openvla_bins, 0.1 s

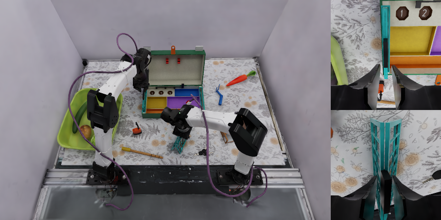R 83 124 987, 15 21 97, 91 34 -22, 23. L -118 -108 1037, 2 20 98, 100 1 -2, 20. Camera 972, -3 -51 -86

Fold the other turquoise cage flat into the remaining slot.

128 127 127 129 128 128 38 128 128 128 128 128 128 56
